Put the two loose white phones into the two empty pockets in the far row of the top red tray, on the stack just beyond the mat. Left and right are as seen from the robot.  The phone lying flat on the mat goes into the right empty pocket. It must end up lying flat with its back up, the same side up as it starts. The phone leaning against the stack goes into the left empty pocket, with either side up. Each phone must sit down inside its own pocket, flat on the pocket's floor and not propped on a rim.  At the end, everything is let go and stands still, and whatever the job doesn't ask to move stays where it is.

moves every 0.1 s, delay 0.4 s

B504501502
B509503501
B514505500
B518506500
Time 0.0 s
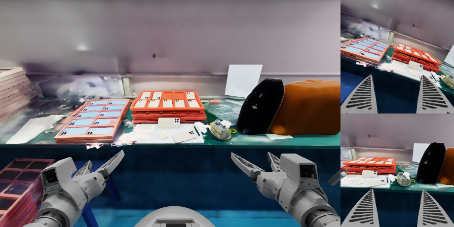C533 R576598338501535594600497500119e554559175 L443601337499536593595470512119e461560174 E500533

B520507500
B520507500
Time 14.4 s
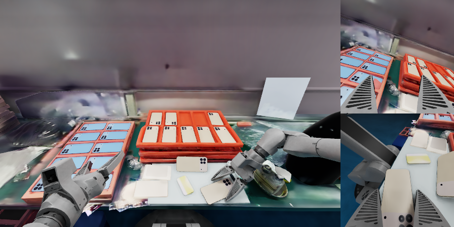C532 R557663335437575478466499594085e618562281 L441602334500536593595470512119e457561171 E500533

R500489500
R500478500
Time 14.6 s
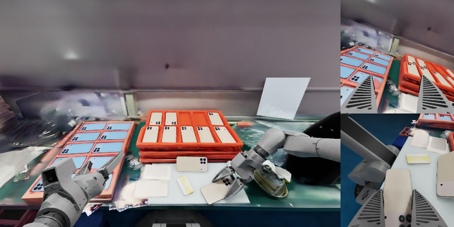C532 R557663335437575478466499594077e618561281 L441602334500536593595470512119e457561171 E500533

R500462505500504502490
R500452509500507504490
R502450515501513507490
R502452518500517510490
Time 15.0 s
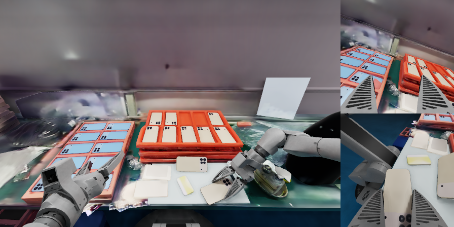C532 R557661334437574477466500594077e620560280 L441602334500536593595470512119e457561171 E500533

R504456517499519510490
R503458517500519510490
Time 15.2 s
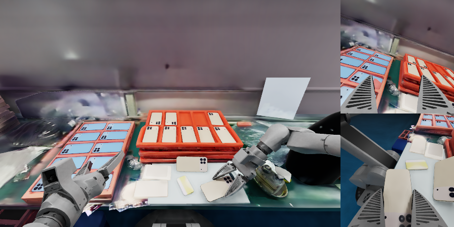C532 R556653334435573479469500595077e623557277 L441602334500536593595470512119e457561171 E500533

R503461518499520510490
R502463521499520510490
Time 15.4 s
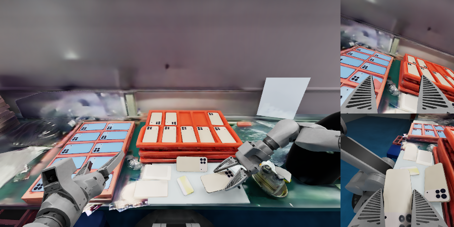C532 R555645336430570483475498597077e626553274 L441602334500536593595470512119e457561171 E500533

R502470527498518509490
R502484516499512503490
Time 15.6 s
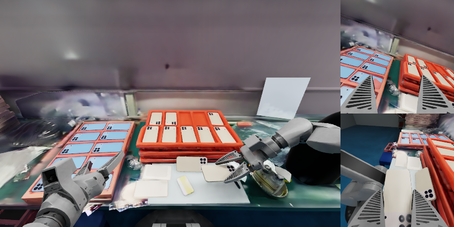C532 R555634341422562495492497600077e629549267 L441602334500536593595470512119e457561171 E500533

R501485518500514502490
R499479535501521502490e502459495
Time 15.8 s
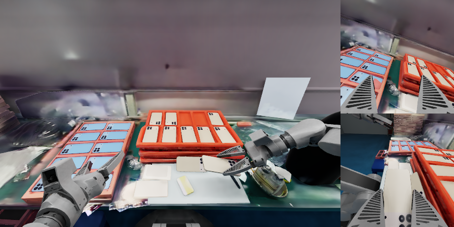C532 R555626345417556507507498600077e632546262 L441602334500536593595470512119e457561171 E500533

R499465561504527501490e502457495
R498463580504533499490e502463498
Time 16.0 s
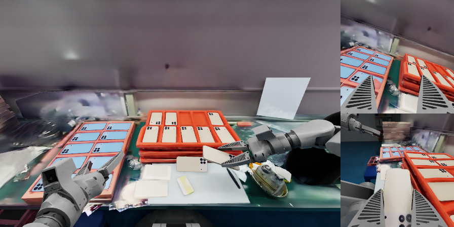C532 R555621349416552515518500598077e633544259 L441602334500536593595470512119e457561171 E500533

R500469589503536497490e501468503
R500475593502537496490e501472514
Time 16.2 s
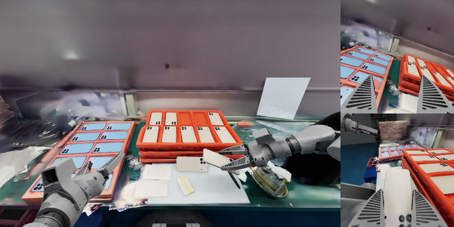C532 R556625348416552517523506597077e633542258 L441602334500536593595470512119e457561171 E500533

R500479586501532495490e499476526
R496486567500524496490
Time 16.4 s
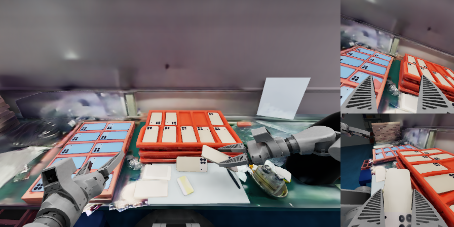C532 R555623354418551525533506594077e633538258 L441602334500536593595470512119e457561171 E500533

R493498553498520497490
R493506547496519497490
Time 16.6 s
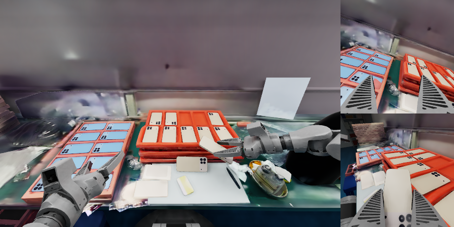C532 R555621368427553543553506584077e633534259 L441602334500536593595470512119e457561171 E500533

R492508545496519497490
R492508545497519497490
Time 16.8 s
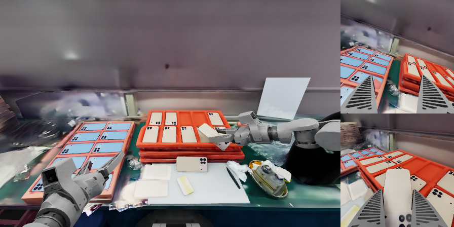C532 R556617385440554559572503570077e633529264 L441602334500536593595470512119e457561171 E500533

R492508547497519497490
R492506548497520497490
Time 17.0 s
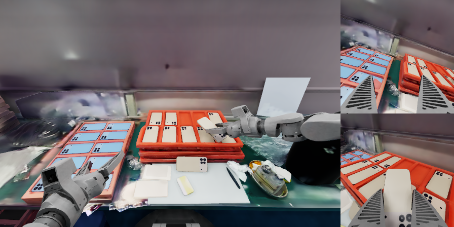C532 R556617397451556567582503557077e631527272 L441602334500536593595470512119e457561171 E500533

R492506548498520497490e463517546
R491509550496518498490e456521544
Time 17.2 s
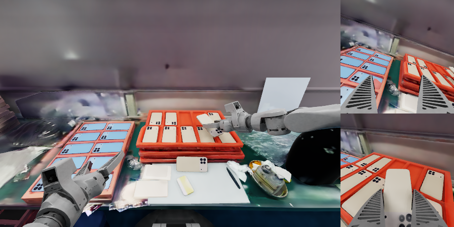C532 R556618407463559572590503544077e628525282 L441602334500536593595470512119e457561171 E500533

R494522545492517498490
R494524541489511497490
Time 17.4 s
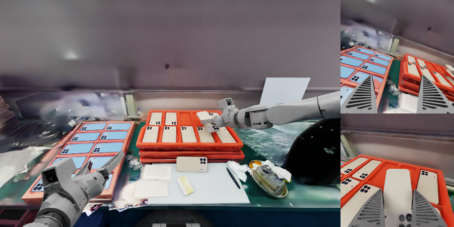C532 R556619417476561576596502529077e622526292 L441602334500536593595470512119e457561171 E500533

R490523537487506498490
R492519527489502499490
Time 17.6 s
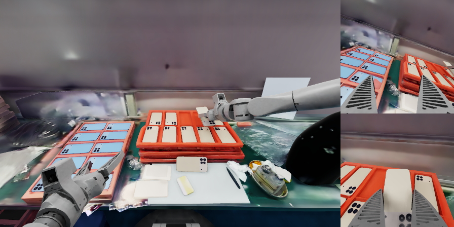C532 R555618429488562578599501514077e614528301 L441602334500536593595470512119e457561171 E500533

R491515517492500500490
R494508507495500500490
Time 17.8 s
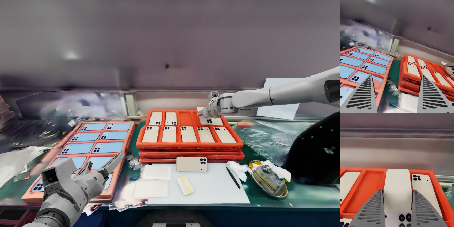C532 R556623438498567574600501502077e603532310 L441602334500536593595470512119e457561171 E500533

R495502502
R496499500
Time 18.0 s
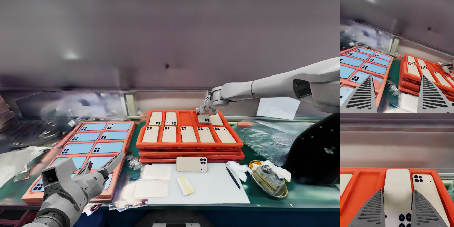C532 R555627445502573568600499498077e591535316 L441602334500536593595470512119e457561171 E500533

R497499500
R497499500
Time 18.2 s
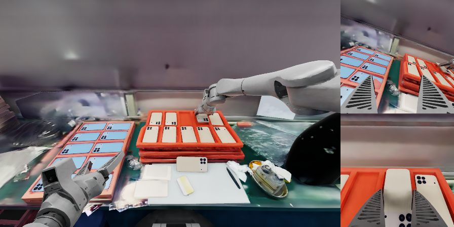C532 R555629448502576565600499498077e584537318 L441602334500536593595470512119e457561171 E500533

R497499500
R498499500
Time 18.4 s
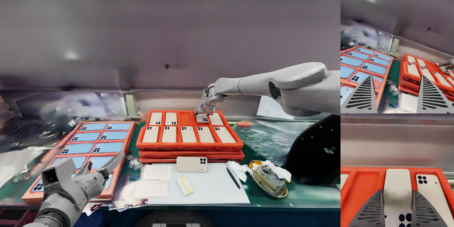C532 R554630448503577564600499498077e581538319 L441602334500536593595470512119e457561171 E500533

hold
hold
hold
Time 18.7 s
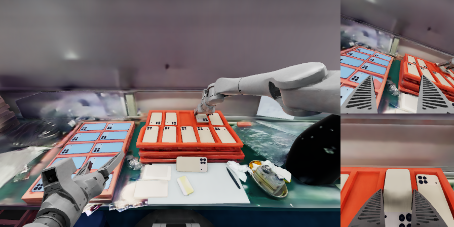C532 R554630448502577564600499498077e581538319 L441602334500536593595470512119e457561171 E500533

hold
R500503499
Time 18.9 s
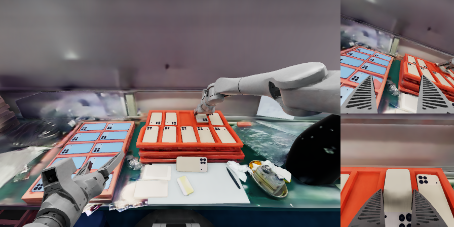C532 R554630448502577563600499498077e581538319 L441602334500536593595470512119e457561171 E500533

R500507498501499500490
R500507498
R502505499
R503503500
R503502500
